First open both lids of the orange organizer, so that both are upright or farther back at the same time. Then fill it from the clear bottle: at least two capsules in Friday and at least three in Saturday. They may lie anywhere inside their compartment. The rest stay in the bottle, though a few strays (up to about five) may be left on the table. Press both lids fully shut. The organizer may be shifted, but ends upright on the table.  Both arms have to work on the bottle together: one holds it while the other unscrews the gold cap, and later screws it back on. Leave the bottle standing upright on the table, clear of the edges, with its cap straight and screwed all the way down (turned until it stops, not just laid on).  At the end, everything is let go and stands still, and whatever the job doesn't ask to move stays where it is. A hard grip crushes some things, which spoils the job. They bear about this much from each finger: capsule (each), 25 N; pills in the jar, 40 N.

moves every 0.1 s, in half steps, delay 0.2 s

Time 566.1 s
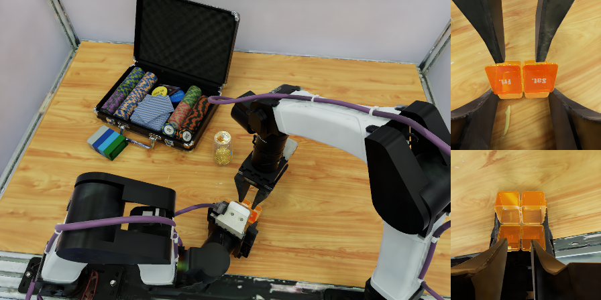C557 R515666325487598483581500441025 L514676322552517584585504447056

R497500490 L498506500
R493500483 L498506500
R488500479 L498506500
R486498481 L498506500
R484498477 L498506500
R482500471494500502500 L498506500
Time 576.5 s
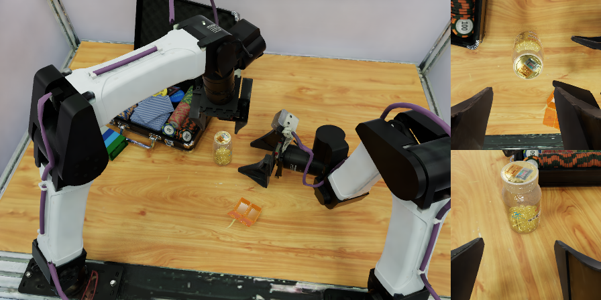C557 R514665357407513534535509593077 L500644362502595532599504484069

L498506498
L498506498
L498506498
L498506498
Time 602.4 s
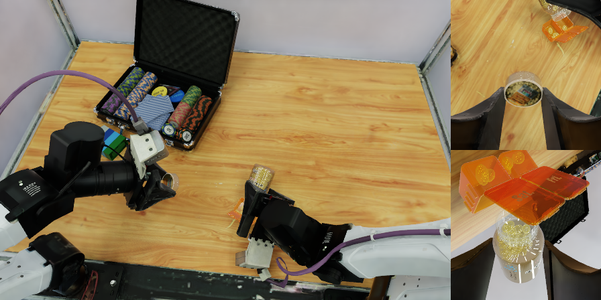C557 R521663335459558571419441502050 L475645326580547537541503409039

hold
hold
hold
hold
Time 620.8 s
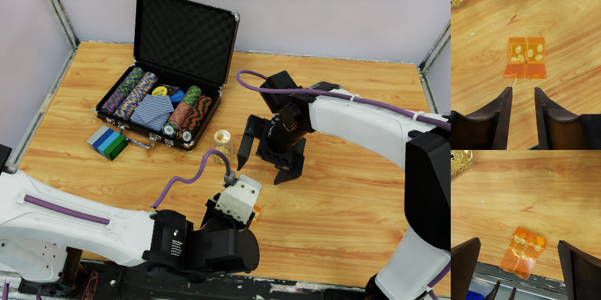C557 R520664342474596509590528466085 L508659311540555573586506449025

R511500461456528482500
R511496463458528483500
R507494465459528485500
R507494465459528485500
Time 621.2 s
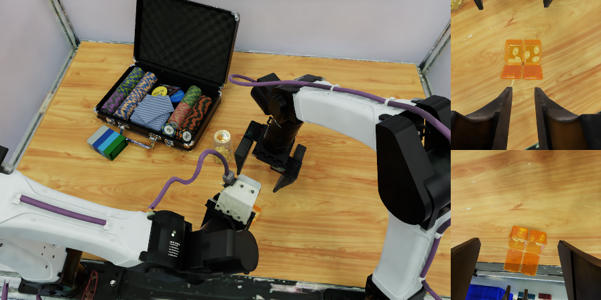C557 R521668340481598495587514452085 L508658311541554573585505448025

R505490467467520489500
R508484471475516490500
R508478477483512493500
R507476483486510495500
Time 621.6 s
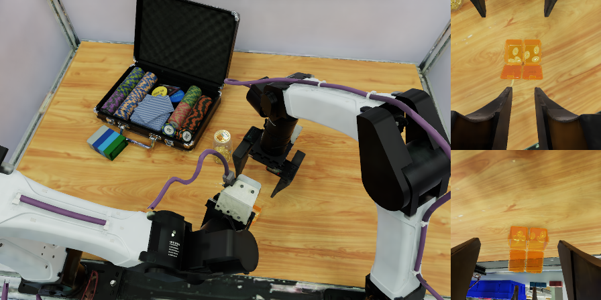C557 R520670338484598485583504444085 L508658311541554573585505448025

R507476485488508495500
R507478485488506497500
R509482485490506495500
R510490481490504495500
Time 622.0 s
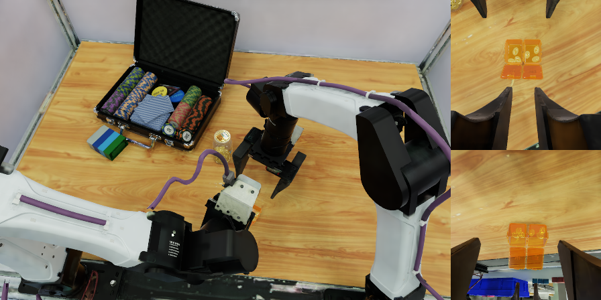C557 R520668338484597484582504443085 L508658311541554573585505448025

R511494483492502495500
R507496489
R504498498
R500498502
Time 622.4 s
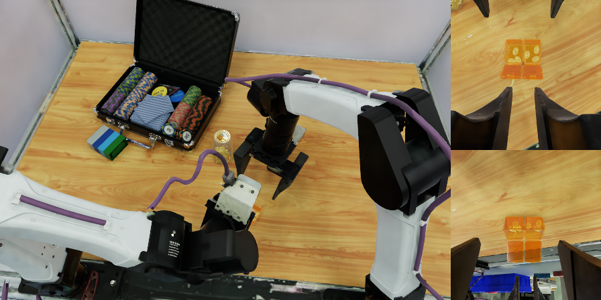C557 R521667335486597479581499441085 L508658311541554573585505448025

hold
hold
hold
hold
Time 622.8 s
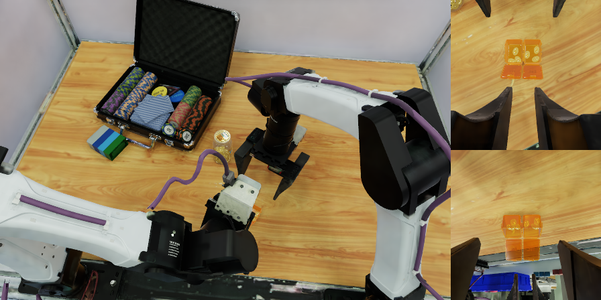C557 R521667335486597479581499441085 L508658311541554573585505448025

R498520498 L498522500
R498538496 L496542500
R497552492 L498558500
R499562486 L506560500
R499556484498498500500 L514548499
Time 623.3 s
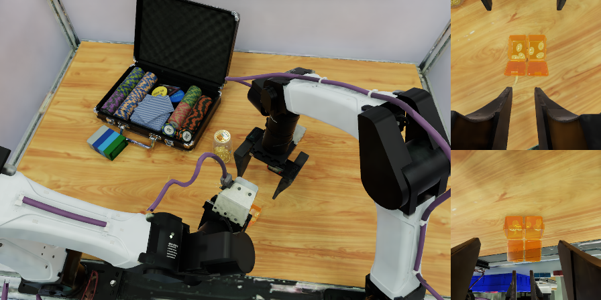C557 R521669336486597480581500441085 L506662311540555573585507448025

R495544482 L518528499
R490534479 L520510498499502492500
R490526481 L518504499500502494500
R488520475 L512506499
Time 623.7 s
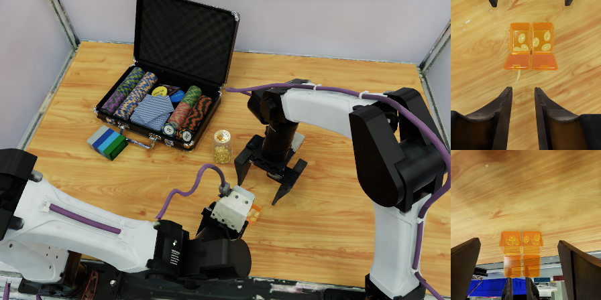C557 R521675335486597480581499441085 L506667311541555573585506448025

R486516475 L510508499
R488516473 L510508499
R488514471 L508508499
R488512473 L504508500
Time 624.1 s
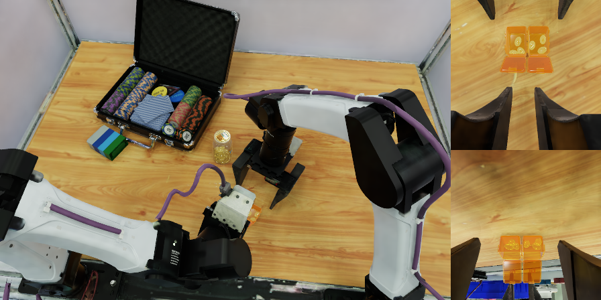C557 R520676333486597479581499441085 L507667311542554573585506448025

R488512473 L502504500
R490506477
R491502483
R495500486
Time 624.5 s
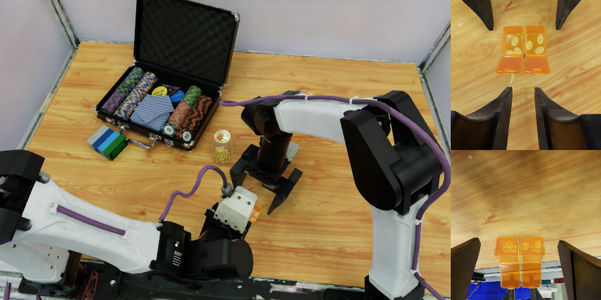C557 R518678330486597478581498441085 L507668311542554573585505447025

R497500488
R497500488
R497500488
R497496490
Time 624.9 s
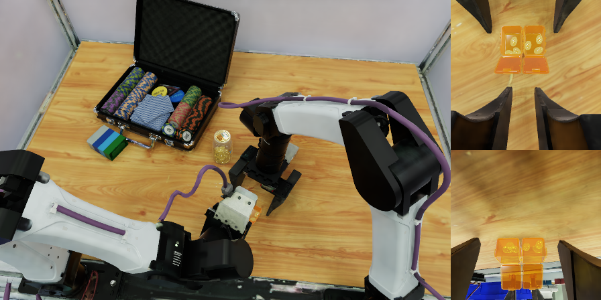C557 R518678330486597479581498441085 L507668311542554573585505447025

R496492496
R496492500
R498496502
hold
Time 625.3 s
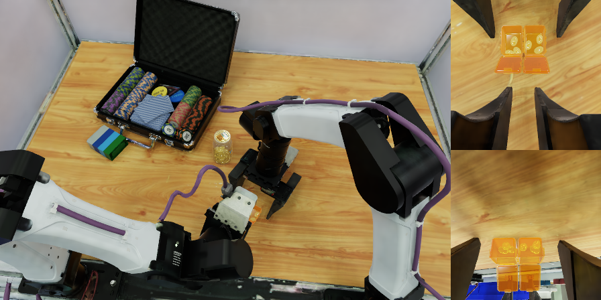C557 R518678329486597479581499441085 L507668311542554573585505447025

hold
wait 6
R502502498500498498495
R502502498500500498495
R502502498500500498495
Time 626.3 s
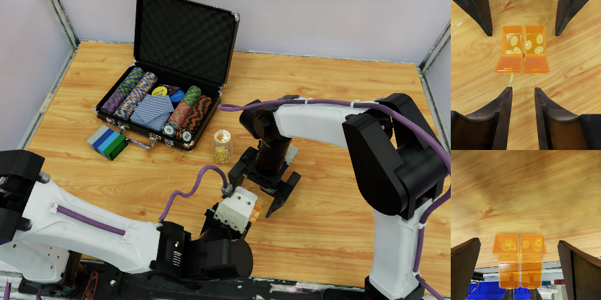C557 R518678329485597480581500441085 L507668311542554573585505447025

R502502498500500498495
R502502500500500500495
R502502500500500500495
R502502500500500500495
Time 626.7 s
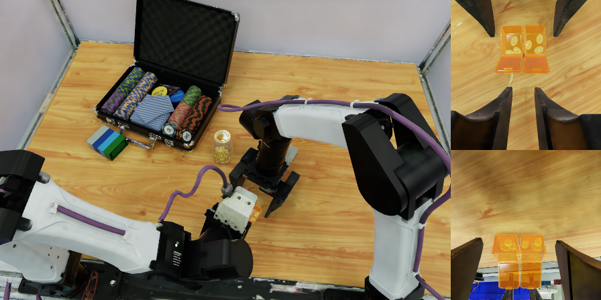C557 R518678329485597480581500441077 L507668311542554573585505447025

R500500502500500500495
R500500502500500500495
R500500502500500500495
R500500502500500500495
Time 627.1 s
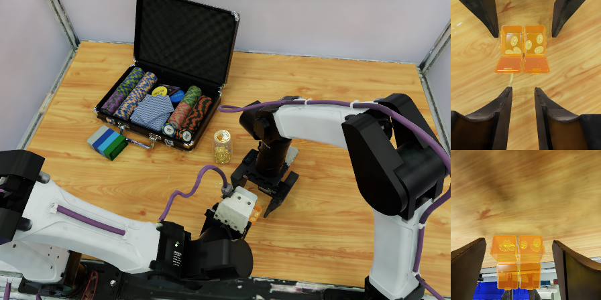C557 R518678328486597479581500441071 L507668311542554573585505447025

R500500502500500500495
R498500502500500500495
R498500502500500500495
R500500502500500500495
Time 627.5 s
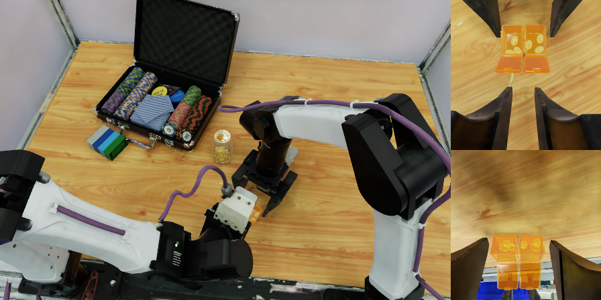C557 R518678328486597479581500441065 L507668311542555573585505447025

R500500502500500500495
R498500502500500500495
R498500502500500500495
R498500502500500500495
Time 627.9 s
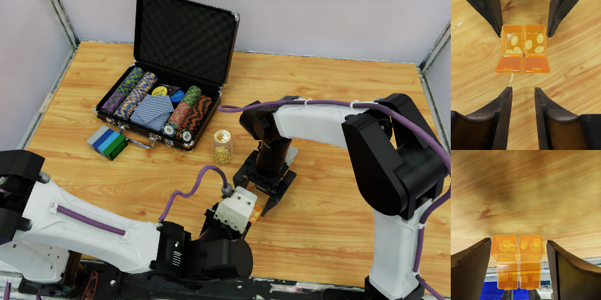C557 R518678328486597479581500441059 L507668311542555573585505447025

R500500502500500500495
R500500502500500500495
R498500502500500500495
R498500502500500500508 L507496511504500498500
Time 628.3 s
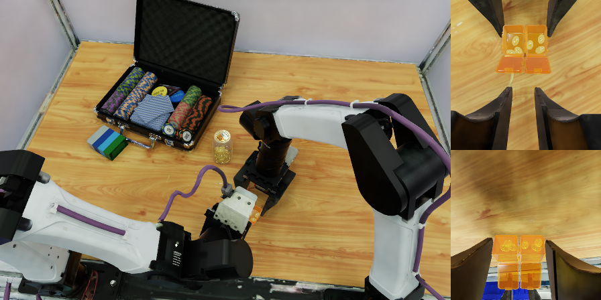C557 R518678328486597479581500441056 L507668311542555573585505447025

L514494525509500493500
L521492534513500491500
L526486546515498487500
L532478550517498485500
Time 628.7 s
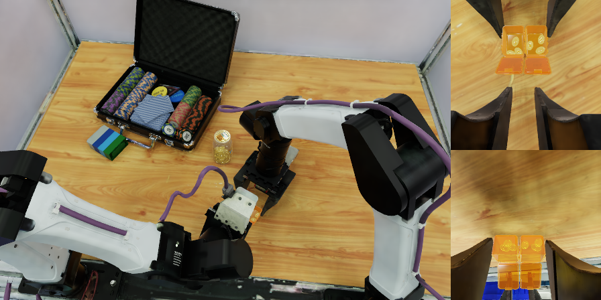C557 R518678329486597479581500441056 L507670312542553573584507446025

L536472549519498482500
L536474549521498482500
L534474549521498482500
L530476546519498482500
